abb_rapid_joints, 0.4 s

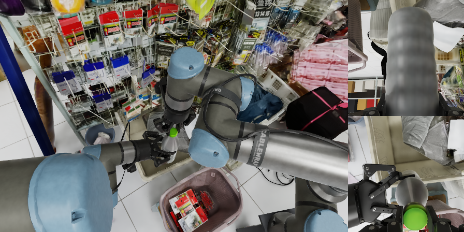R joints -30 -97 -95 -78 92 50, 375 15 628, 0 0 -100, 17 -98 0, 32. L joints -91 -108 -148 12 30 -121, 372 15 508, 22 -86 -47, 97 25 0, 60. Camera 65 124 1239, 51 -17 -84, -17 -98 9
T_ROB_R: MoveAbsJ [-29.6,-96.9,-95.4,-77.9,91.6,50.3], vmax, fine, tool0;
T_ROB_R: g_MoveTo 32.4;
T_ROB_L: MoveAbsJ [-90.9,-107.5,-147.6,11.9,30.2,-121.0], vmax, fine, tool0;
T_ROB_L: g_MoveTo 59.9;

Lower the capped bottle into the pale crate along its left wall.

T_ROB_R: MoveAbsJ [-29.7,-97.1,-95.9,-77.4,91.6,50.3], vmax, fine, tool0;
T_ROB_R: g_MoveTo 0.0;
T_ROB_L: g_MoveTo 19.4;
